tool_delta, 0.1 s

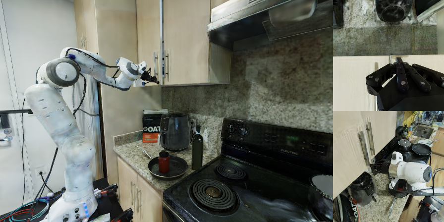R -71 -65 1131, 71 37 60, -63 -2 77, 0. Camera 541, 0 15 99, 100 1 0

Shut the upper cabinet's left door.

R481500514498497496501
